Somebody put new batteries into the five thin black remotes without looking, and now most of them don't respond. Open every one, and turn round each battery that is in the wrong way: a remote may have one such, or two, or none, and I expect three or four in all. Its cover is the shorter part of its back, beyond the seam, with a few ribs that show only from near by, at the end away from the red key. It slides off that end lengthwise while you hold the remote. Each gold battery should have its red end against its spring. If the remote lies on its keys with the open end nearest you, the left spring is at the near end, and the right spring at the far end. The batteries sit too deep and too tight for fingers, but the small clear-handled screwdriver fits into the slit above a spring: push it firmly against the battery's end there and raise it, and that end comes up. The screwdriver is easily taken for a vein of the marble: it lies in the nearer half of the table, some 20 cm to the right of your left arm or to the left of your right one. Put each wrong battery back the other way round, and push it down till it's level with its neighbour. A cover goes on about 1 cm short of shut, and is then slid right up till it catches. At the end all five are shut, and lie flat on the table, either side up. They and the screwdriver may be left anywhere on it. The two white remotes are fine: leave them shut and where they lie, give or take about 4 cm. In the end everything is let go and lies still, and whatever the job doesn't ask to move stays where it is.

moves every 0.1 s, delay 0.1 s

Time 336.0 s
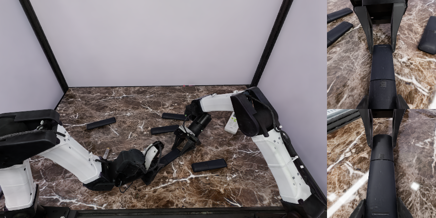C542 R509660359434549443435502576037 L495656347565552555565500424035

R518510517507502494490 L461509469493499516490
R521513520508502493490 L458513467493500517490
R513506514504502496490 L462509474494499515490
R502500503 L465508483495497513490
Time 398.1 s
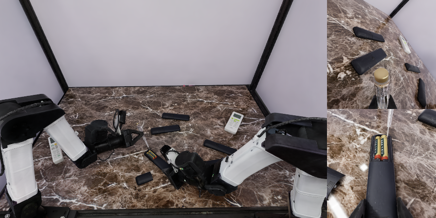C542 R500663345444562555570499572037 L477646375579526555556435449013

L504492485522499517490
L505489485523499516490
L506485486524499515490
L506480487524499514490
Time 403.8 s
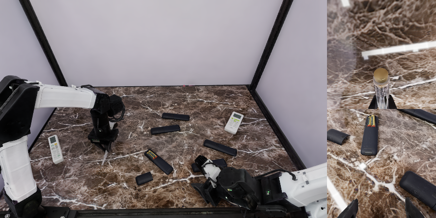C542 R527654329443559557570498572057 L440660361499598483599499488013

R497497500 L487511484493501502490
R498498500 L487508484493501503490
L487507483492501503490
L488506483492502504490
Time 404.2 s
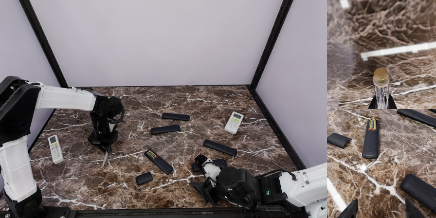C542 R526653329442558557570499572057 L440661361500599484599498488013

L487506483492502504490
L487506483492502504490
L488505484493501503490
L491503487494501503490
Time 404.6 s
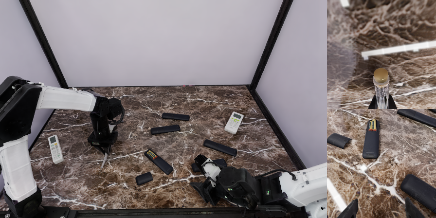C542 R526653329442558557570499572057 L438663360499598481599499487013

L494500491496500502490
R501502499 L497499495
R501502499 L499499497
R501502500
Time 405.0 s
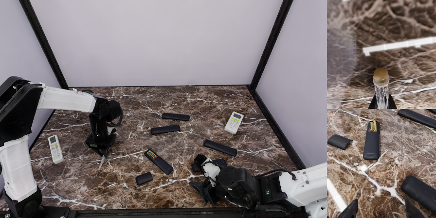C542 R526653329442558557570499572057 L437663357497597477599500487013

hold
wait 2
L501499501500500500516
L501499501501500500516
L501499501501500500514
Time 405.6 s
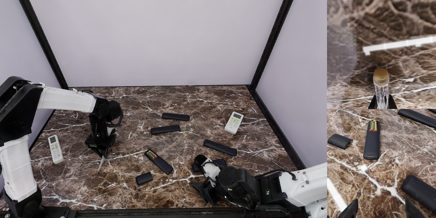C542 R526653329442558557570499572057 L437663357497597477599500487027

hold
hold
hold
L498489496498506500500
L495479491496511501500
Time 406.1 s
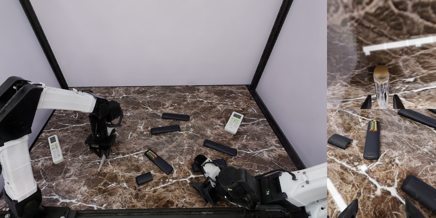C542 R526653329442558557570499572057 L437663357496597477599500487027

L508469496497528498500
L525462506500544493500
L540464513501558490500
L544473511500565490500
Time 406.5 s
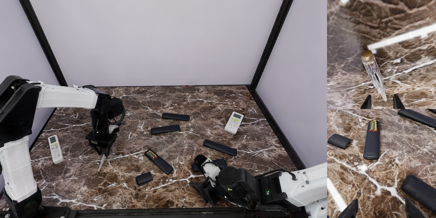C542 R526653329442558557570499572057 L443654357494597477590495457027

L541486505496568494500
L538493504495569496500
L538495505494570496500
L539494506495570496500
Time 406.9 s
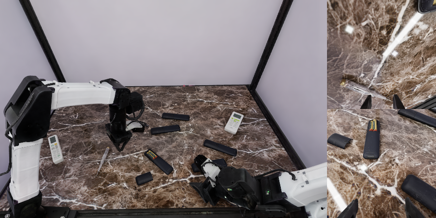C542 R526653329442558557570499572057 L457651359488597481546488412027

L539495506494570496500
L538496505493571497500
L539499505492569498500
L539502506492567499500
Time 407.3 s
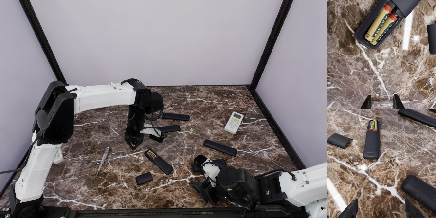C542 R526653329442558557569499572057 L471650361483598486483483403027

L535506506494556499500
L531508506496546499500
L520511503498532500500
L514513503499522501500
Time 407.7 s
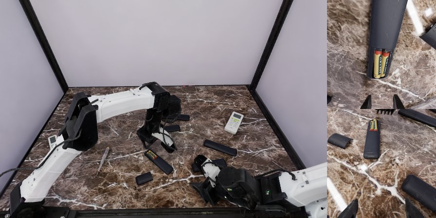C542 R526653329442558557569499572057 L483653363481598492440481422027

L506510500499513502500
L504505501500508501500
L502501501501506501500
L501498501501504500500
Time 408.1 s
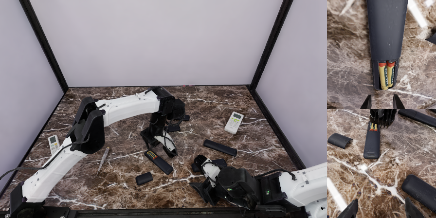C542 R526653329442558557569499572057 L484656363479597492434480428027

L501498501501504500500
L501498501501503500500
L502498500
L502498500
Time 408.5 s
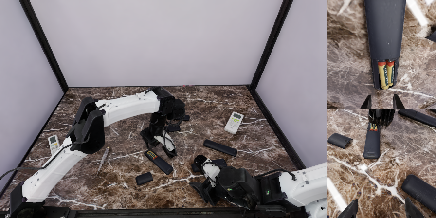C542 R526653329442558557569499572057 L484656363478597493433480429027

L502498500
hold
hold
hold
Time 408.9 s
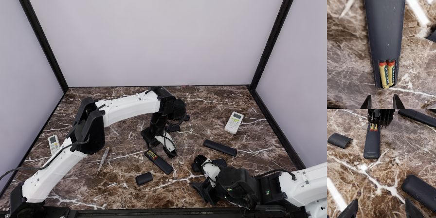C542 R526653329442558557569499572057 L485656363479597494432480430027

hold
hold
L498504500499500501489
L497506499498500502489
L496509498498500503493
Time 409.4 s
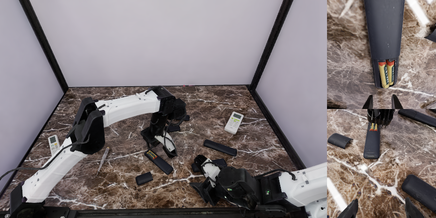C542 R526653329442558557569499572057 L485656363478597493432480430017

L496511497497500503500
L496511497497499503500
L496510497497499503500
L496509497498499503500
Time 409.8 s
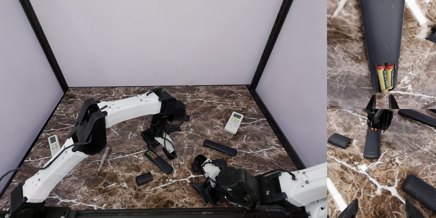C542 R526653329442558557569499572057 L484658363476597492432477430017

L497508498
L498506498498499501500
L498507498
L498508498
L498509498498499502500
L498510498
L498510498
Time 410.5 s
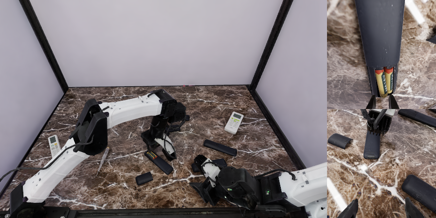C542 R526653329442558557569499572057 L483660362474596491432475431017

L498508498
L499506499
L499506499
L499507499
L499508499
L499509498
L500510498498499501500
L500511498
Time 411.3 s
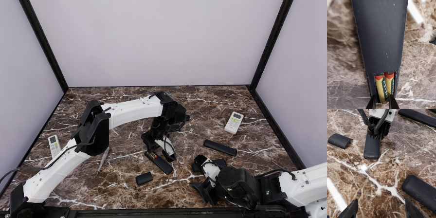C542 R526653329442558557569499572057 L483661362473596490433474431017

L500511499
L499511498
L500500500500500500500
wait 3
L500501500500500500495
L500500500500500500495
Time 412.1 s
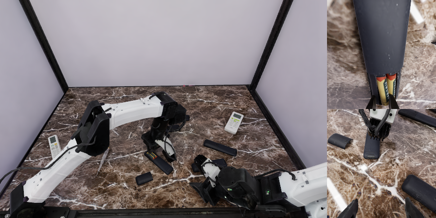C542 R526653329442558557569499572057 L483661362473596490433474431015

L500501500500500500495
L500501500500500500495
hold
hold
